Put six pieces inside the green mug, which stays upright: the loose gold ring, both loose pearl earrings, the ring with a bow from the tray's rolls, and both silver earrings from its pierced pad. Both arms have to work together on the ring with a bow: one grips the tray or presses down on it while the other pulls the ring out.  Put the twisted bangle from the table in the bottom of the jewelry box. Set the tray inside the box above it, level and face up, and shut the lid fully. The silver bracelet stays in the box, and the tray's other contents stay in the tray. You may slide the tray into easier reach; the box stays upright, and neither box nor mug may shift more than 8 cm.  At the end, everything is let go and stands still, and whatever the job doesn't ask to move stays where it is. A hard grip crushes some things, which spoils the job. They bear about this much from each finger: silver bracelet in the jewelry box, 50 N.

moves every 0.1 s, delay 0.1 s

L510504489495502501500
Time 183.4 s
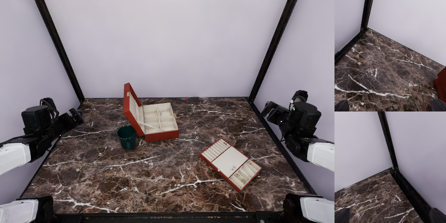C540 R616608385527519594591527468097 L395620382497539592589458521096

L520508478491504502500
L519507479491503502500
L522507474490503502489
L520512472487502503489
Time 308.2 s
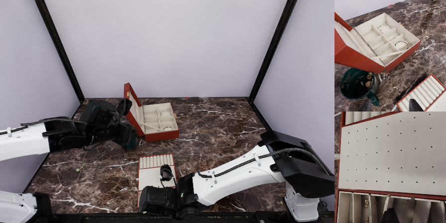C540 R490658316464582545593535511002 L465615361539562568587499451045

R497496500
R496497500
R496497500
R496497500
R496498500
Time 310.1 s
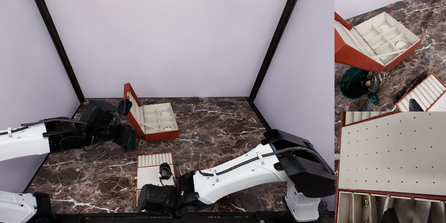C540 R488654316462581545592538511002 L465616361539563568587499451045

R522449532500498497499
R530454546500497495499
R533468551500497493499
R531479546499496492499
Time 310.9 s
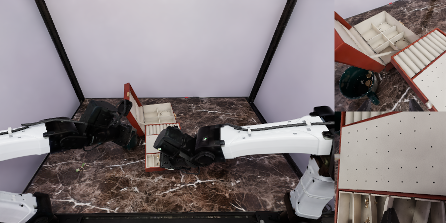C540 R497630337461580545592539512002 L465616361539563567587499451045

R514493538499495497499
R512495532499497498499
R510496532499496498499
R507498531499495499499
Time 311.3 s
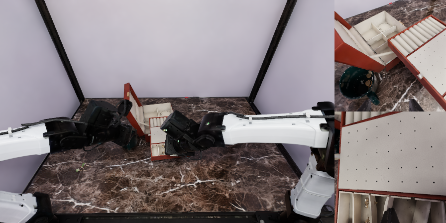C540 R502628349462581545592536512002 L465616361539563567587499451045

R507499538499495499499
R507503533499496499499
R503506536499496499499
R497510536498495498499
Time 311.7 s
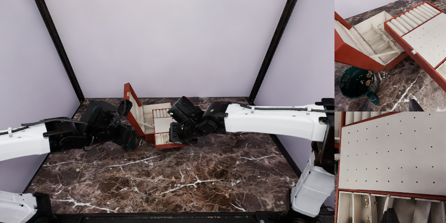C540 R505625359462580545592537513002 L465616361539563567587499451045

R494512542498495499499
R496514535498496498499
R496515535497496498499
R492514535497496498499
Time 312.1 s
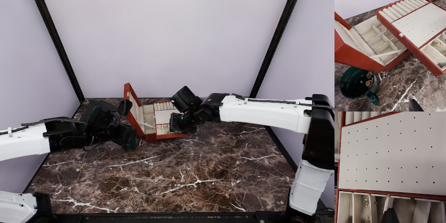C540 R505624371461580545592537514002 L465616361539563567587499451045

R488512542497496499499
R493514534497497499499
R494517534497497498499
R492519533496497497499
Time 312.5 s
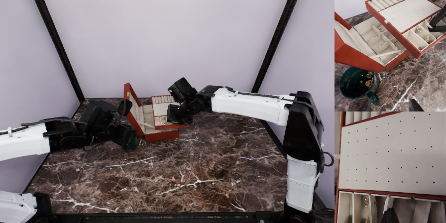C540 R503623383460580546592537514002 L465616361539563567587499451045

R486517540496496498499
R490518532496497498499
R489528523497497497499
R487534514498497497499
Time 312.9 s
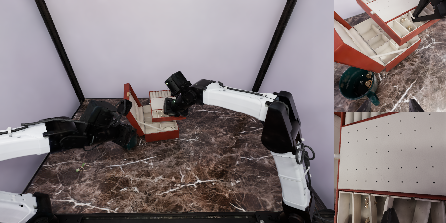C540 R499623394460579546592537515002 L465616361539563567587499451045

R483534510499497497499
R482534507500497498499
R482530505
R481523504503498500499
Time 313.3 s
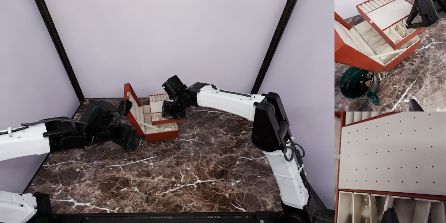C540 R497631397463581544593534515002 L465616361539563567587499451045

R482519503503499501499
R483520502503499500499
R485521502
R487523503502500500499
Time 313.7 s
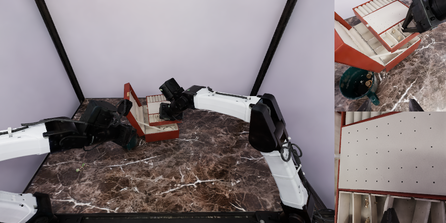C540 R494632396462580546592535517002 L465616361539563567587499451045

R488525503
R488525502502500500499
R488526501
R491526501
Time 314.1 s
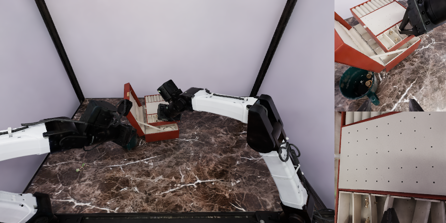C540 R492633397461579548592535518002 L465616361539563567587499451045

R493527500
R496527500
R497527499
R497526499
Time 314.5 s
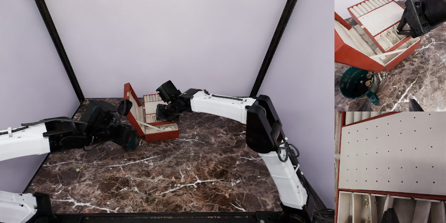C540 R490633397460578549592535519002 L465616361539563567587499451045

R497526499
R497525498
R499519498
R499508498
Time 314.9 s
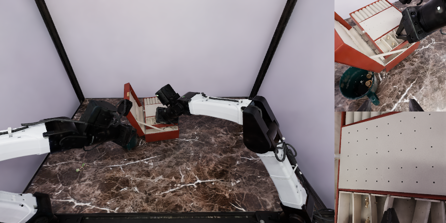C540 R490639397462579548592534518002 L465616361539563567587499451045

R499497500
R499492502
R500493501
R500494501
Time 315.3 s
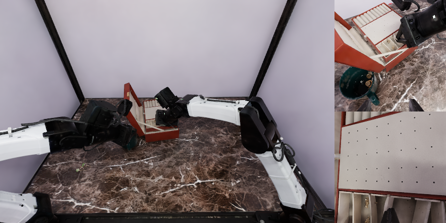C540 R490641397462579547593533518002 L465616361539563567587499451045

R500494500
R501494500
R500494500
R500495500
R500495500
R500495500
R500495500
R500495500
R500495500
R500495500
R500495500
R500495500
R501499500500500499499
R501502500
R501505500500499498499
R500505501
R500508501
R500511501499499498499
R500511501
R500511501
R500511501
R500511501
R500511501
R500511501
R500511501
R500510501
R500510501
R500509501
R500507500
R500503500
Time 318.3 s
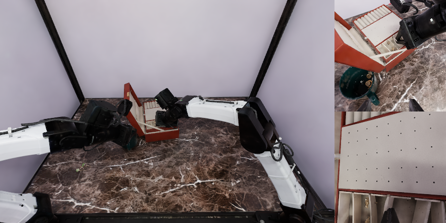C540 R490643397463580547593532518002 L465616361539563567587499451045

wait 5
R500501500
R500503499499500500499
R500506499
R500508499499500499499
R500510499
R500513499498500498499
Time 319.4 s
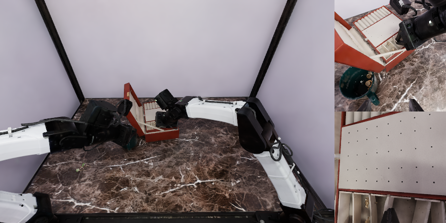C540 R490644397463581546593531519002 L465616361539563567587499451045

R501513499
R501512499
R501511500497500503499
R501511500495500507499
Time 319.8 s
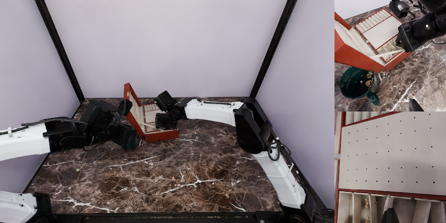C540 R490647397464582546593531518002 L465616361539563567587499451045

R501511500495500507499
R502511499496500505499
R502509498496500504499
R501507498497501503499
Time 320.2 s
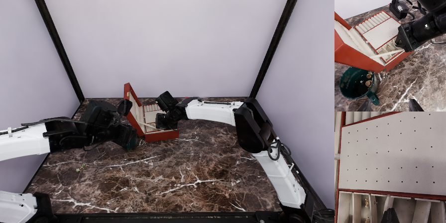C540 R489648397461581544592534519002 L465616361539563567587499451045

R501507498497501503499
R501507498498501503499
R502506498498501502499
R502504498
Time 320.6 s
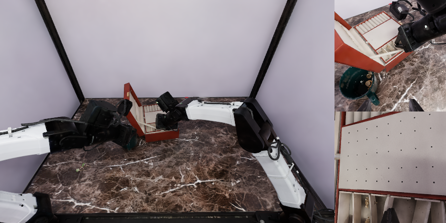C540 R489649397460581543592536518002 L465616361539563567587499451045

R502501498
R502501498
R502501498
R502501498
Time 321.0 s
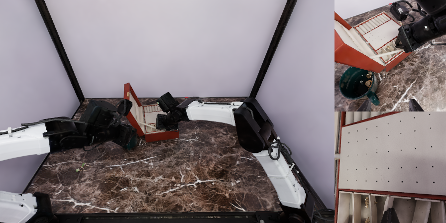C540 R489649397459581543591537517002 L465616361539563567587499451045

R502501498
R501501498
R502501499
R502501499
R501501498
R501501498
R501501499
R502501499
R501501499
R501501499
R502501499
R501501499
R501501499
R501501499499500499514
R501501499499500499514
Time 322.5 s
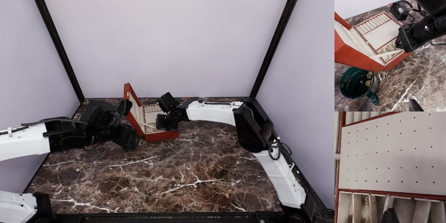C540 R489649397459581543591537517003 L465616361539563567587499451045

R501500499499500499512 L498499503502495497500
L495498507504489494500
R502492502 L493496511507483491500
R503485504 L489498514508478489500
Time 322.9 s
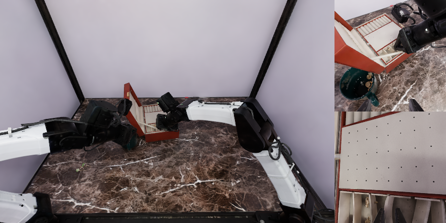C540 R489649397459581542591537517015 L465614361538561570589498454045

R505475506 L486501515508475489500
R505467509 L484501516509473488500
R514461512503500502500 L484501517509472487500
R522457514503499503500 L483501517509472487500
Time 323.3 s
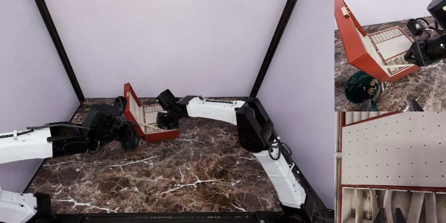C540 R491646396462583540592535515015 L463612365529551581595491471045

R534462514504499503516 L483502518508475488500
R541466514504498504516 L484504519508478490500
R545476511503497503510 L485506520507480491500
R530486508503496503500 L486507515505485494500
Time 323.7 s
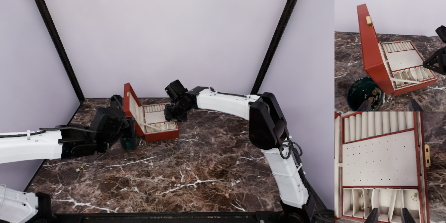C540 R502637399463583541593535513030 L461611369517542589598483489045

R527489509504495504512 L488509516503489496500
R527489509504495504512 L489510518502492498500
R533487510505495504508 L489513522501494499500
R526482513506496505500 L491513518501495501500
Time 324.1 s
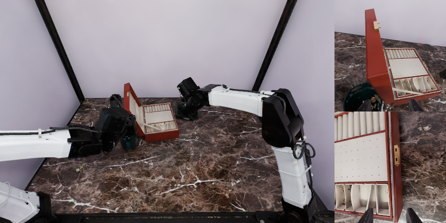C540 R514637400464585539593534512041 L461612374512539591598478497045

R527480514507496505512 L494511516
R524482512507495505512 L497509514
R525487509505494504508 L497510515
R524488509505495504500 L496509514
